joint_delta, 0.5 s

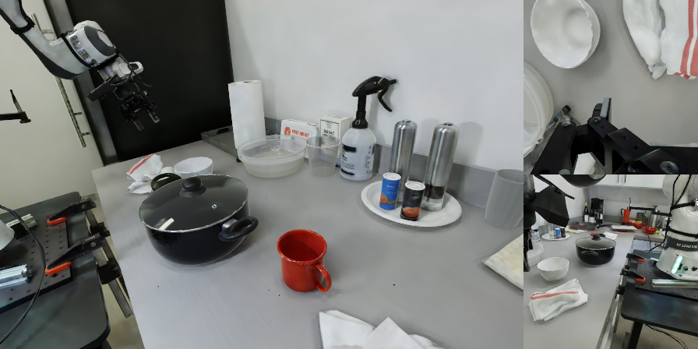R joints 54 16 -15 -129 -29 142 29, 460 302 194, 25 -25 -94, -50 79 -35, 81. Camera 248 -681 409, 51 74 -44, 80 -60 -9

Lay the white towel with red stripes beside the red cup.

R552498511465462480582506
